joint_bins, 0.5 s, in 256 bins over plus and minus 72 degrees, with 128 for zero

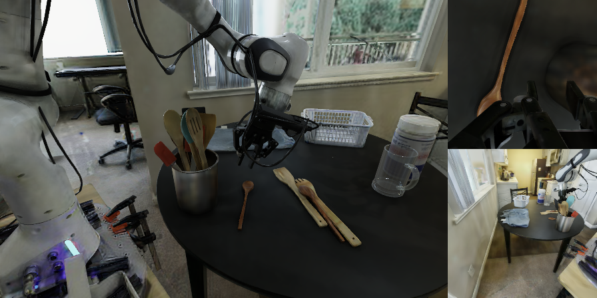R joints -28 18 9 -115 -2 109 -75, 460 -165 150, -37 13 -92, -77 51 38, 33. Camera 37 -572 505, 57 68 -47, 75 -66 -3

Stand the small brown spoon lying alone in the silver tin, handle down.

154 160 120 157 101 105 178 96
